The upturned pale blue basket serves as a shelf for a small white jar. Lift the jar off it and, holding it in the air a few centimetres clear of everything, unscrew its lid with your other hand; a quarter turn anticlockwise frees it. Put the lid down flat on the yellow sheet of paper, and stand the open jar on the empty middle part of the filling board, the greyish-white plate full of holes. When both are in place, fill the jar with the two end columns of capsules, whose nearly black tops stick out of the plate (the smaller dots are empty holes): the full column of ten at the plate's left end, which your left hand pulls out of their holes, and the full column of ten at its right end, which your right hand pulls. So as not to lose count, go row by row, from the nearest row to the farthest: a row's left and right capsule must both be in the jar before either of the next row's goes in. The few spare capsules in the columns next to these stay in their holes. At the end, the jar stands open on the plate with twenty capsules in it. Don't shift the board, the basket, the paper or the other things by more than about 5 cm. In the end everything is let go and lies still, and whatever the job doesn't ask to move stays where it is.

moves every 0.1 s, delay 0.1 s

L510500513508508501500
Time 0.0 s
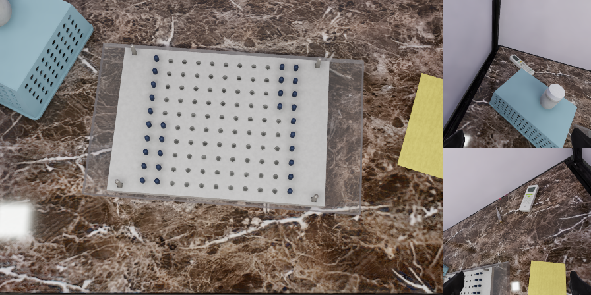C574 R593657320485547587584553486096 L393652320493542590596478518095

L520500525515516503500
L528507536520524507493
L533505541525530510493
L533506545527532513495
L532507545528533515500
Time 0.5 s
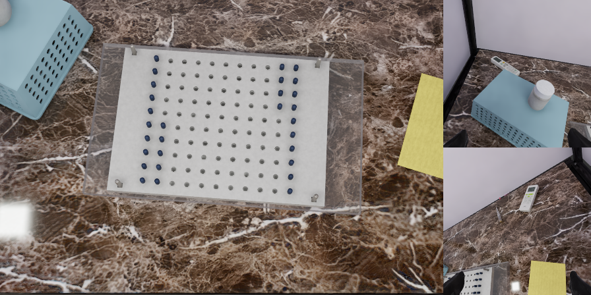C574 R593657320485547587584553486096 L400662329510535593598480497089

L530513542524531515500
L527517539521530514500
L522517532516525512500
L518517525513521510500
L514506518513517508500
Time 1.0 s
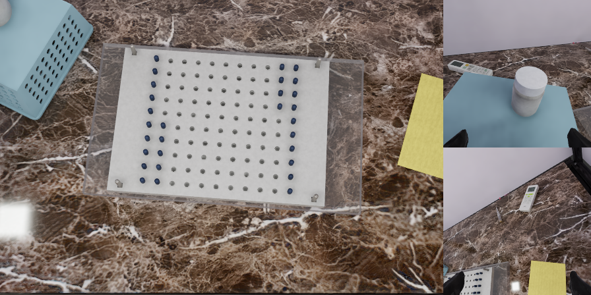C574 R593657320485547587584553486096 L410682343537532587593489464089

L511502514512514506500
L508498511510511504500
L505497510509509504500
L503494508507506503500
L501491507507504502500
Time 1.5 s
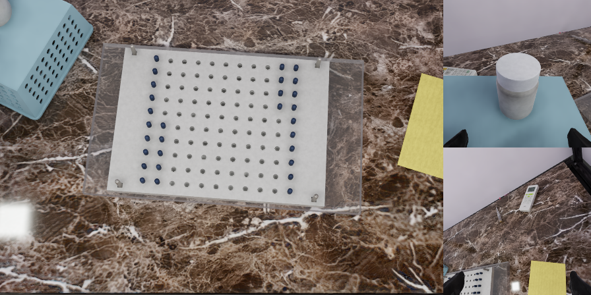C574 R593657320485547587584553486096 L414690347548531582587494451089

L500487506507503502500
L499486507507502502500
L499487506506502502500
L498488506506502501500
L499488506505502501500
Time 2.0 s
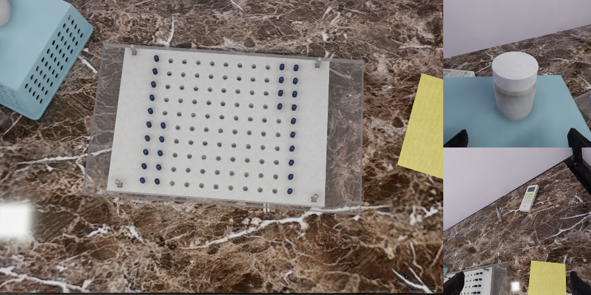C574 R593657320485547587584553486096 L414690347549530582586495450089

L498489506505501501500
L499492504503501501500
L499496501
hold
hold
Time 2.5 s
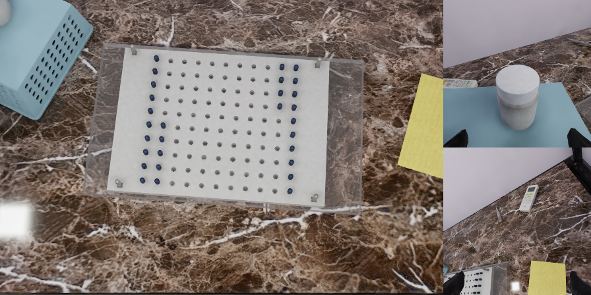C574 R593657320485547587584553486096 L414687348550527582585499448089

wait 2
L499498508502498500500
L498495516504496500500
L501498523504496500500
L506502526502496500500
L512506525500498500500
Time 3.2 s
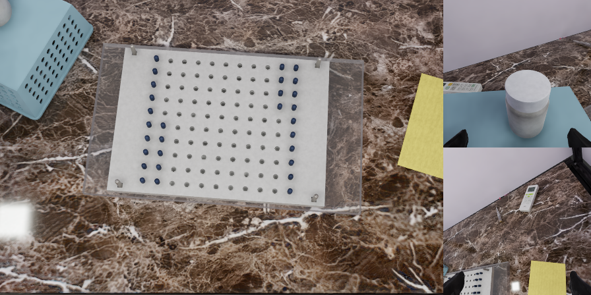C574 R593657320485547587584553486096 L413687352549526583586501449089

L516509523
L515510517499499499500
L514511511498499498500
L510506506
L507501504
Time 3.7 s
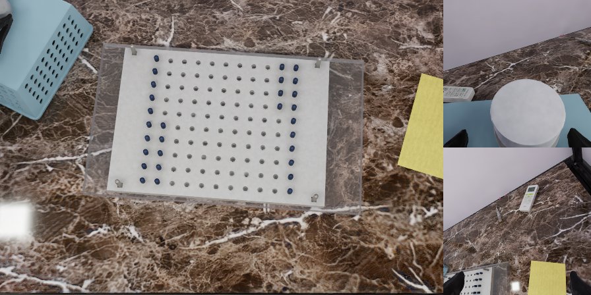C574 R593657320485547587584553486096 L418692359550528582585500448089

L504499503
L502499503
L502500502500499499480
L502500502499499499480
L502500502499499499486
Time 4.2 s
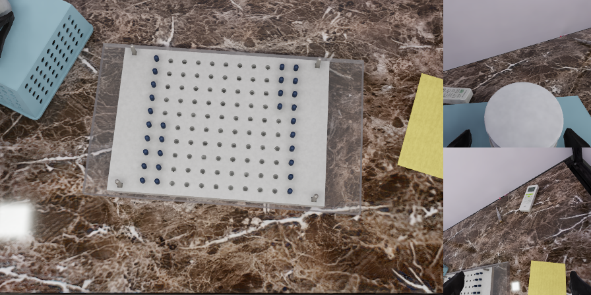C574 R593657320485547587584553486096 L419691359550527582585500448070

L502501502
L502502501
L501502500
L500501500500500500480
L500500500500500500480
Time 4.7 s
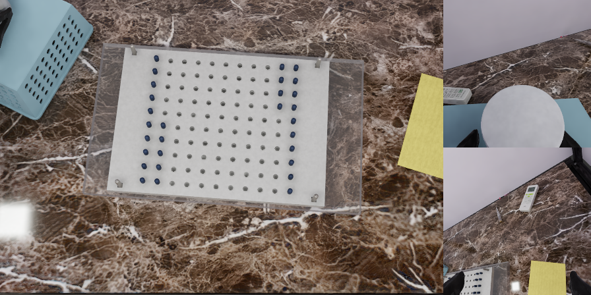C574 R593657320485547587584553486096 L420692359550527582586498449063

L500500500500500500487
hold
hold
hold
L500500500500500500480
L500500500500500500480
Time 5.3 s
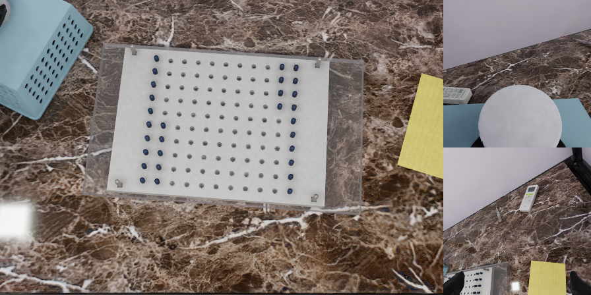C574 R593657320485547587584553486096 L420692359550527582586498449047

R496501501501497499500 L500494499502500500484
R492501501502495498500 L500489499504500501484
R481503501503489495500 L500475498507500501484
R472503501505484493500 L500461497511500501490
R456502501507476491500 L502460494511500501490
R447500501509472490500 L505467490509500501490
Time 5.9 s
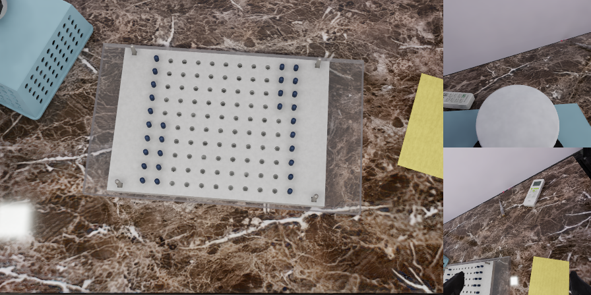C574 R587659319477547585586550496096 L420685360549522584586502449047

R439499500510468489489 L516485484503503501490
R435501500510466489489 L526500479498505501490
R435502500510465489482 L543507471496509502490
R434502498510465489489 L555509467495511502490
R434501497510465490482 L564507465495513502490
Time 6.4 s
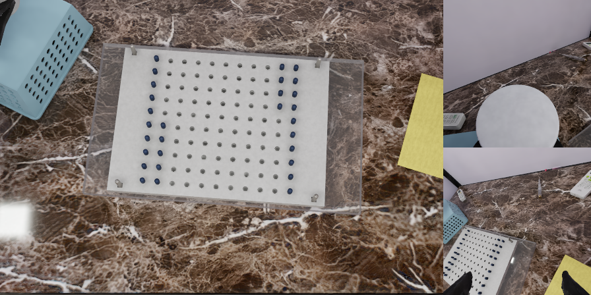C574 R563663318449549571585540534075 L433680353557519580581505441047

R433497495511464491488 L567505465496514501490
R434491496512464492491 L567506465495514501490
R433484497514464493500 L567506466495514501490
R434485496513464494500 L568506466495515501490
R435491493511464494500 L570504468496515501490
